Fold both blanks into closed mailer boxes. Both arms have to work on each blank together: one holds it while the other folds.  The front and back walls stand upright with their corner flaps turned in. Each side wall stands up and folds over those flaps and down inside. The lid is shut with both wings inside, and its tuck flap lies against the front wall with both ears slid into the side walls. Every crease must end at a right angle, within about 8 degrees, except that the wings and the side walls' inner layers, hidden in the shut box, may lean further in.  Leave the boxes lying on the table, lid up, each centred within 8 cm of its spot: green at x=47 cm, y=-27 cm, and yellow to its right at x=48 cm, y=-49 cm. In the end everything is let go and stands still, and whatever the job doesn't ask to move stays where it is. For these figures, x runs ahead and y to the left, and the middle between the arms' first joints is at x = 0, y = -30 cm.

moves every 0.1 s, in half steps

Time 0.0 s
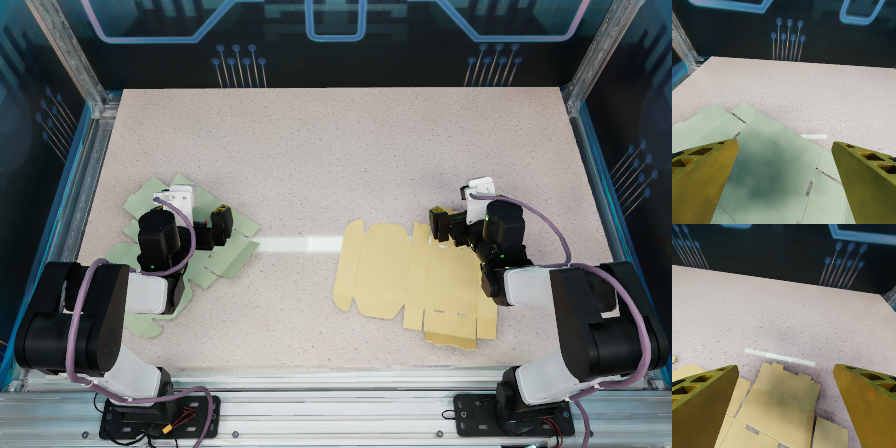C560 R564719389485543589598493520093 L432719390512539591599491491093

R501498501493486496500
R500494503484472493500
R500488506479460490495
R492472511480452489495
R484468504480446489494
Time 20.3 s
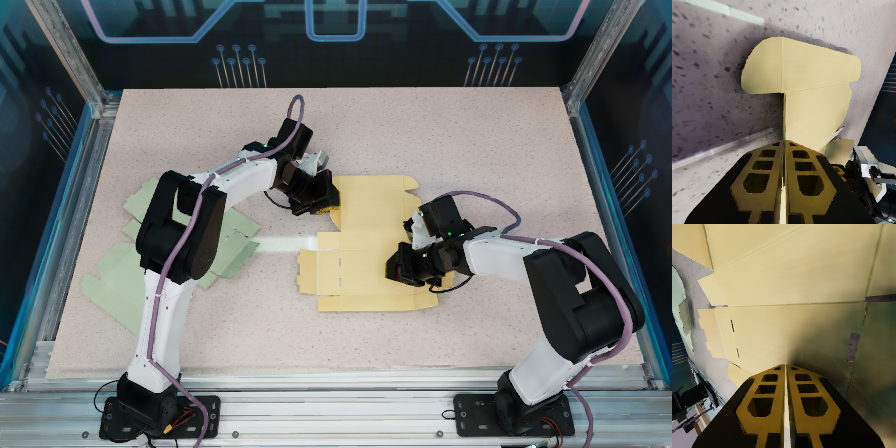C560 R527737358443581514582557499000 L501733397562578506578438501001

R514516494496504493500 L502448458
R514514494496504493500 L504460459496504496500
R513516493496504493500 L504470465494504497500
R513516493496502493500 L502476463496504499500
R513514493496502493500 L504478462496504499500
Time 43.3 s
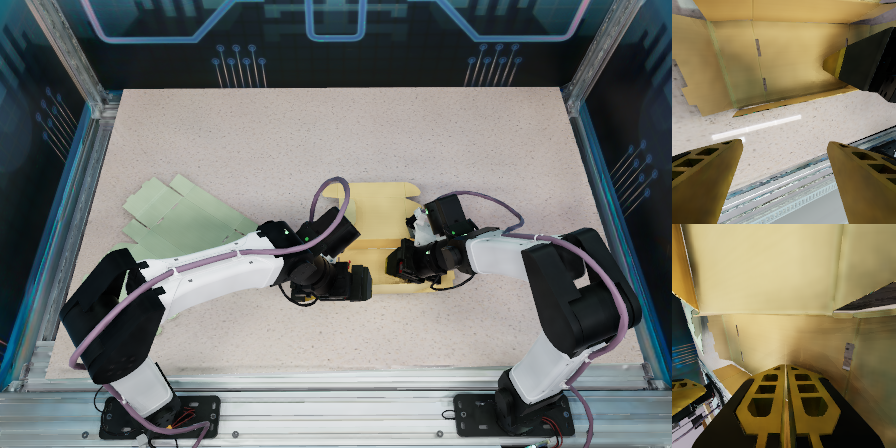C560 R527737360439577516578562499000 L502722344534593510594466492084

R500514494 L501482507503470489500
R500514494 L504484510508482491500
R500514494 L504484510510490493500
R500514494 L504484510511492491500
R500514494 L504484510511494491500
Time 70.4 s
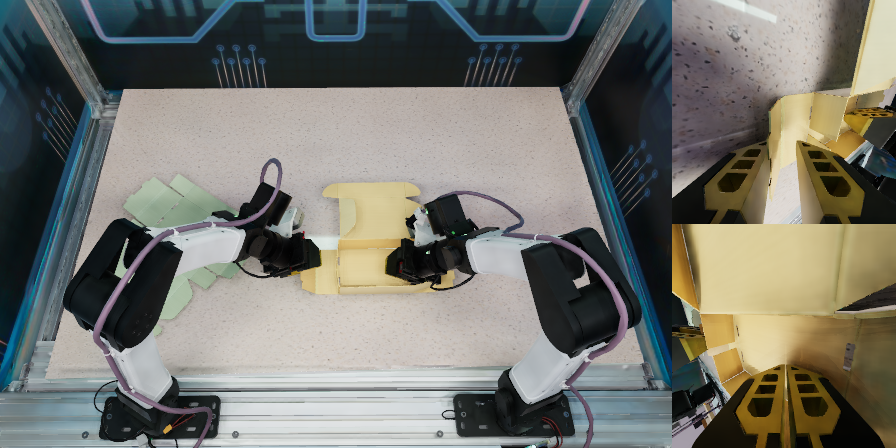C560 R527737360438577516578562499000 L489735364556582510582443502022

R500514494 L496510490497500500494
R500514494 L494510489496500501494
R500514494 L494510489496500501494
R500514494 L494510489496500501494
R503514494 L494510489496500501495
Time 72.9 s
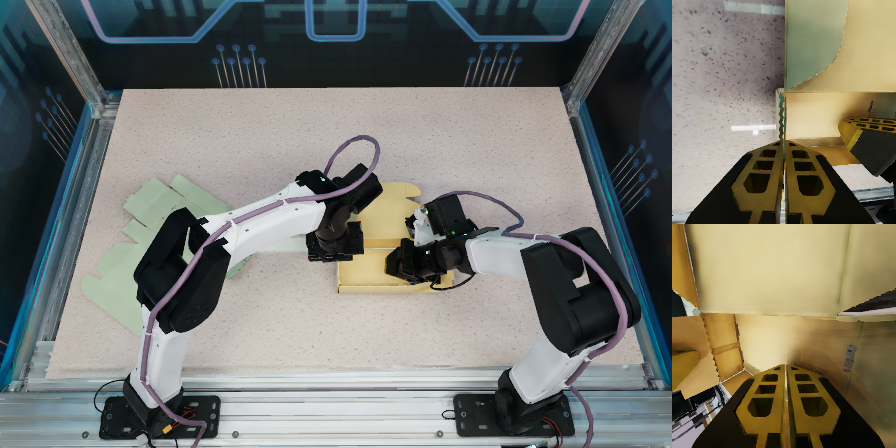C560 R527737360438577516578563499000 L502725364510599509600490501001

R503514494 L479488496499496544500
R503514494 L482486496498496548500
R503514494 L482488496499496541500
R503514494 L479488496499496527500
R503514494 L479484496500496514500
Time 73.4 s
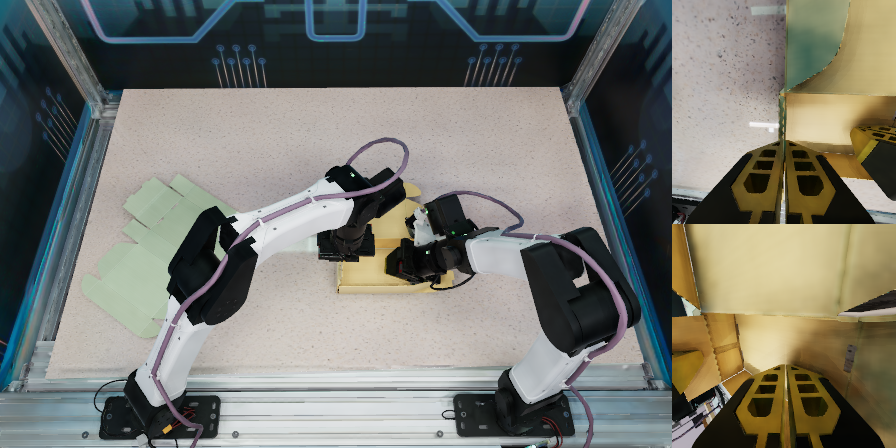C560 R527737360438577516578563499000 L503726364492599508600508501001

R503514494 L480484495499496513500
R503514494 L480484495499496513500
R503514494 L480486495499496513500
R503514494 L480488495500496511500
R503512494 L483494495500496508500
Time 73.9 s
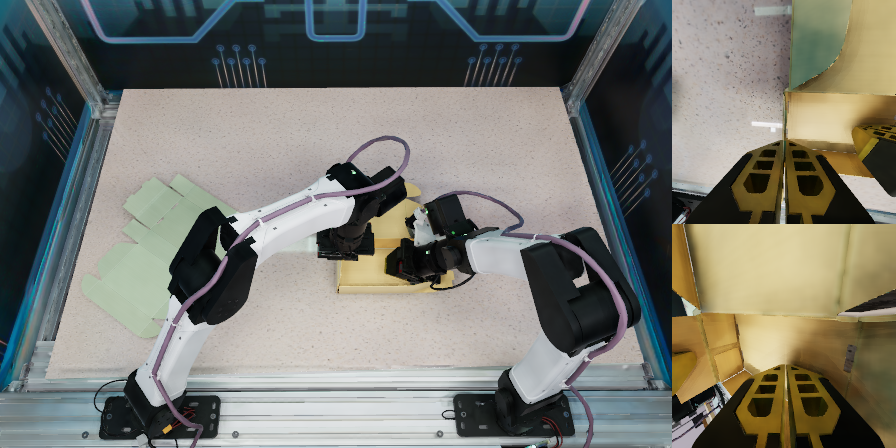C560 R527737360438577516578563499000 L502724364490599508599510501001

R504514493 L487496496499496507500
R503514494 L490496496
R503514494 L494496497
R503514494 L496498499
R503514494 L499498499
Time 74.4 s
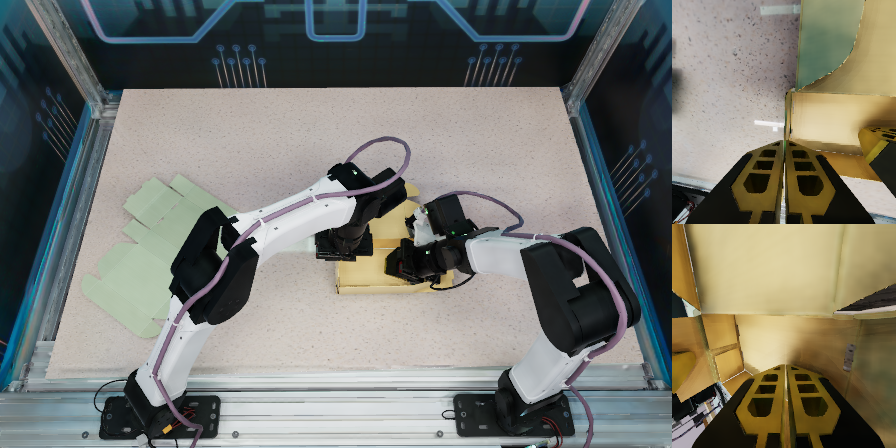C560 R527737360438577516578563499000 L500724363487599508599513503001

R503514494
R503514494
R503514494
R504514493496502496500 L500498500500502500509
R504514493496502496500 L500498500500502500509
R503514494496502496500 L500498500500502500507
R504514493496502496500 L504500504
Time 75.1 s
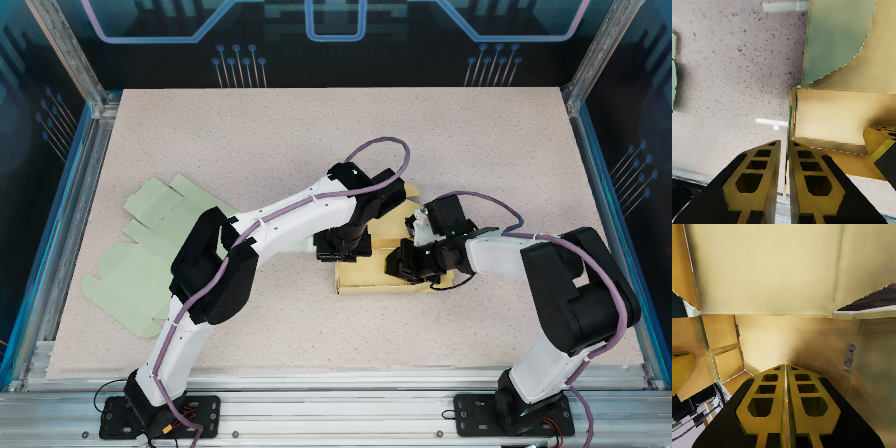C560 R527737360438577516578563499000 L499724363485599507599515504008

R504514493496502496500 L507500507501504496500
R504514493496502496500 L509500506503504494500
R504514493496502496500 L517486505504504482516
R504514493496502496500 L524472507504502467516
R504514493496502496500 L538468507512502459521
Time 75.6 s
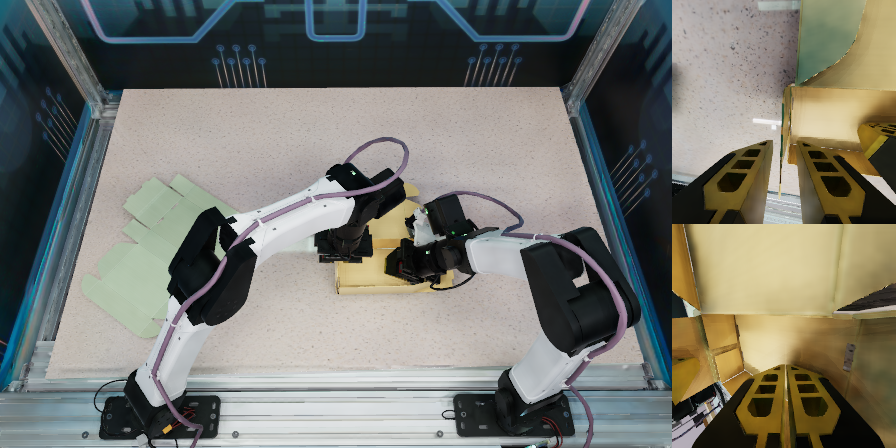C560 R527737360438577516578563499000 L501724362490599506599510503026

R504514493494502497500 L548462508522502452513
R504514493494502497500 L551472516531500452507
R504514493494502497500 L554484519536498452500
R504514493496502496500 L557498522538496456500
R504514493494502497500 L562502522539496460500
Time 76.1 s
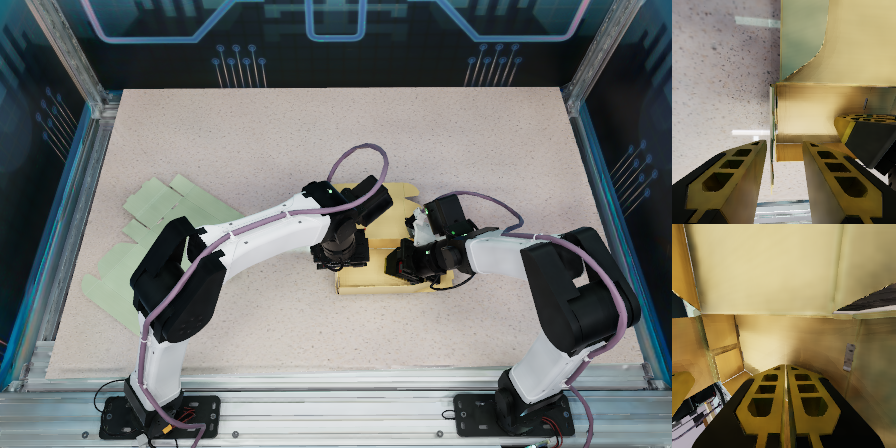C560 R527737360438577516578563499000 L504724361509598518599490503036

R504514493494502497500 L555492526534496469500
R504514493494502497500 L546488531535494476500
R504514493494502497500 L536486532535492481500
R504514493494502497500 L526490528534492486500
R504514493494502497500 L520486522528494488500
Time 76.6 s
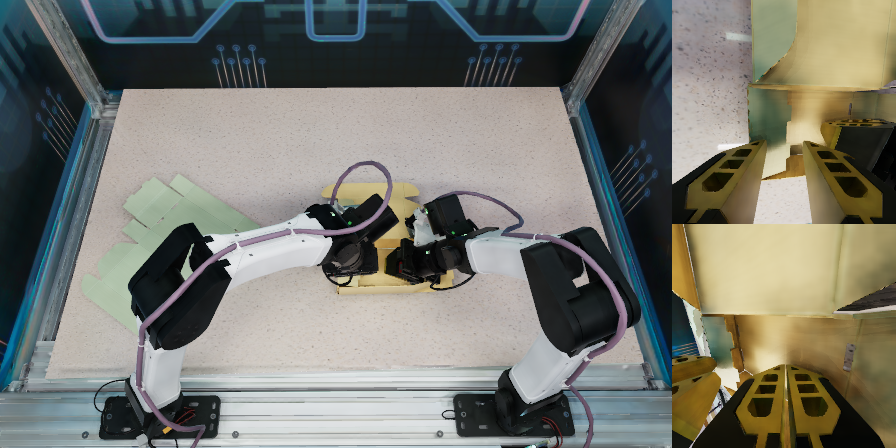C560 R527737360438577516578563499000 L509727361516594529598483502036

R504514493494502497500 L516484524530494490500
R504514493494502497500 L513486524530492493500
R504514493496502496500 L510492521530492495500
R504514493494502497500 L509492520528492497500
R504514493494502497500 L506490520524494496500
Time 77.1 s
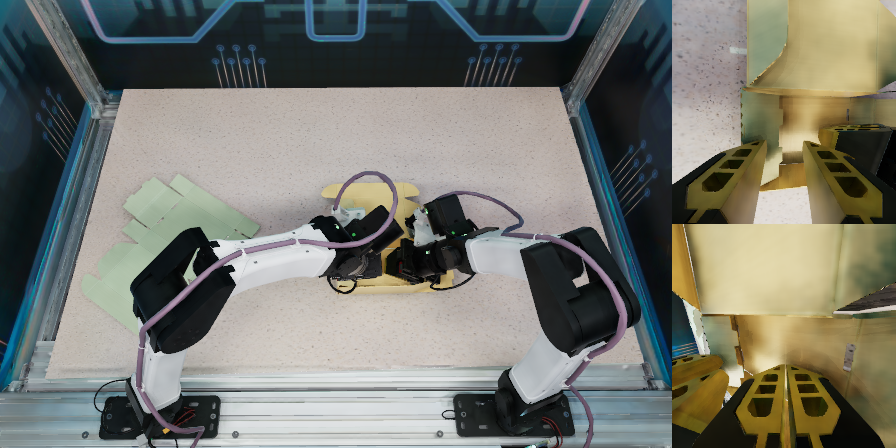C560 R527737360438577516578563499000 L511728362515591538599483502036

R504514493494502497500 L503490520520494494500
R504514493494502497500 L502490518515494493500
R504514493494502497500 L502490516514496494500
R504514493494502497500 L500490514513496496500
R504514493494502497500 L500490514511496494500
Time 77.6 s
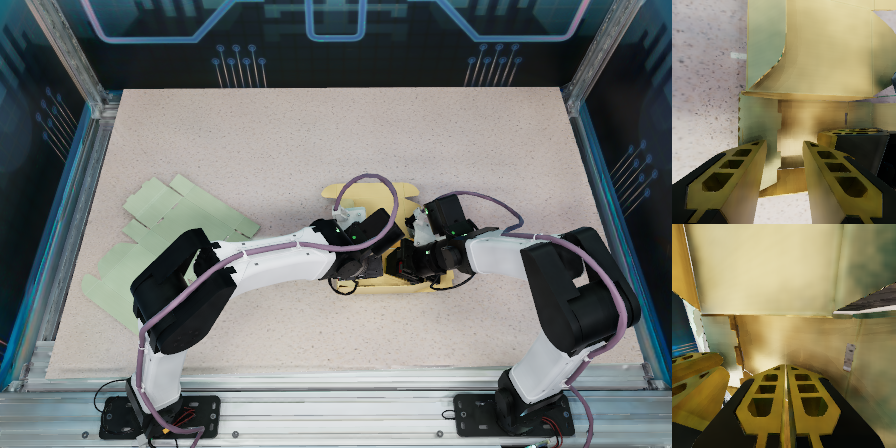C560 R527737360438577516578563499000 L511728363515590541598483502036

R504514493494502497500 L500490511510496496500
R504514493494502497500 L502490510507498496500
R504514493494502497500 L504490507506498497500
R504514493494502497500 L504490504
R504514493494502497500 L504492501
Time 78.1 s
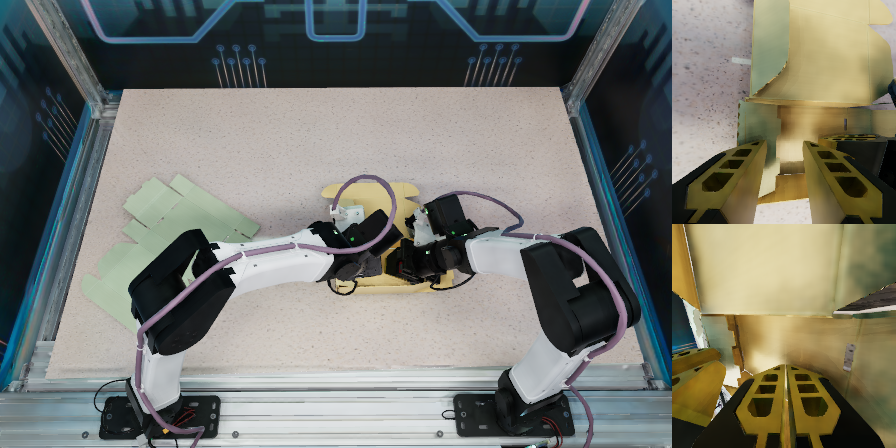C560 R527737360438577516578563499000 L510728365515588546598482503036

R504514493494502497500 L504492499
R504514493494502497500 L504494499
R504514493494502497500
R504514493494502497500
R504514493496502496500
R504514493494502497500 L487490502507500513500
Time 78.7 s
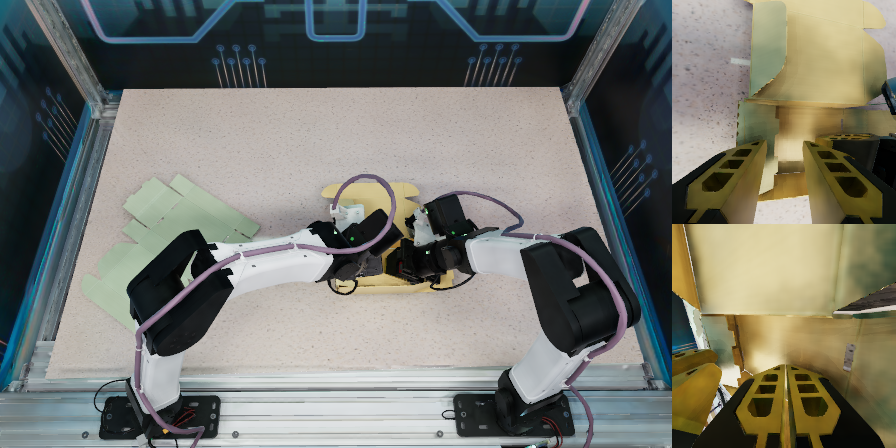C560 R527737360438577516578563499000 L511727365515587546598481503036

R504514493494502497500 L472480503516498524500
R504514493494502497500 L463482503517498528500
R504514493494502497500 L462486502513498527500
R504514493494502497500 L462492505510498524500
R504514493494502497500 L463498503507500521500
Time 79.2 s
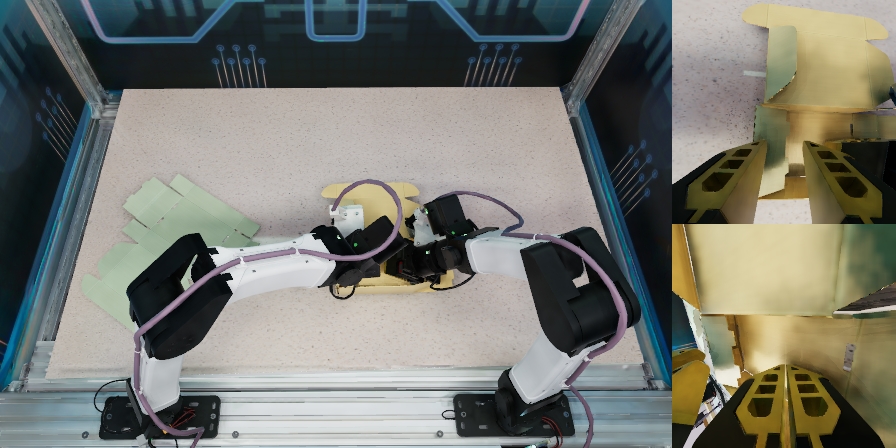C560 R527737360438577516578563499000 L507725365506584554599490504036

R504514493494502497500 L463502500506502523500
R504514493494502497500 L462504496503502523500
R504514493494502497500 L462508493503502523500
R504514493494502497500 L469510492500502520500
R504514493494502497500 L473510490499504518500
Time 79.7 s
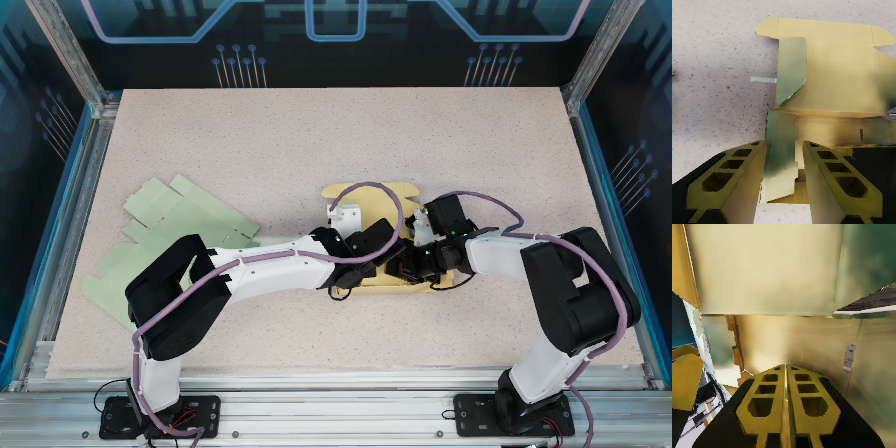C560 R527737360438577516578563499000 L505724366502582557600495504036

R504514493494502497500 L477508492497504514500
R504514493496502496500 L479508493497504514500
R504514493494502497500 L479510493496504513500
R504514493494502497500 L480508495497502511500
R506514491493502496500 L487506496497502509500
